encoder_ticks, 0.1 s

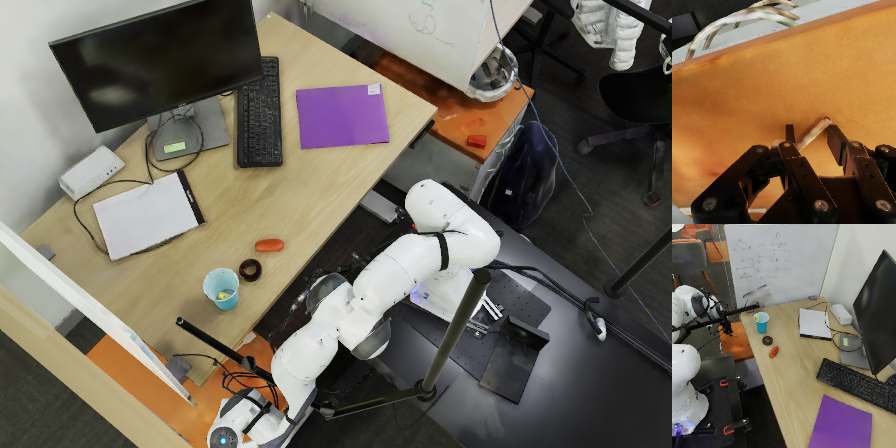R joints 85 87 -11 -58 -9 137 102, 197 652 -207, 27 -14 -95, 24 97 -8, 37. Camera -263 709 1733, 31 -34 -89, -75 -66 0
3013,3035,1926,1388,1950,3611,3208,37

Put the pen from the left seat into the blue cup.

3017,3036,1921,1390,1957,3610,3206,1
